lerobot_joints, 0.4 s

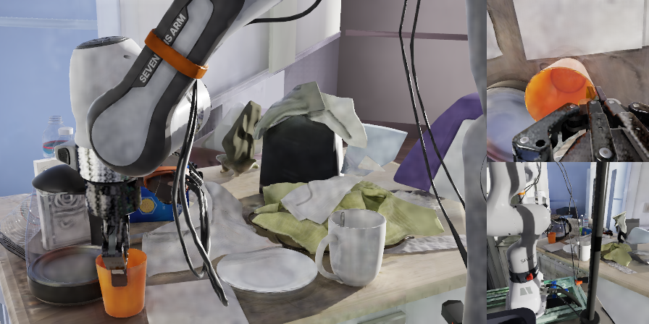R joints 6 9 -19 -135 -3 148 -25, 506 -140 73, 3 -11 -99, -27 96 -11, 4. Camera 186 637 492, 17 -94 -29, -98 -17 0
{"j1.pos": 5.6, "j2.pos": 9.3, "j3.pos": -19.2, "j4.pos": -135.3, "j5.pos": -3.3, "j6.pos": 147.7, "j7.pos": -25.3, "grip.pos": 4}

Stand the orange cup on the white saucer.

{"j1.pos": 5.8, "j2.pos": 5.1, "j3.pos": -19.9, "j4.pos": -135.0, "j5.pos": -5.3, "j6.pos": 143.4, "j7.pos": -24.7, "grip.pos": 0}
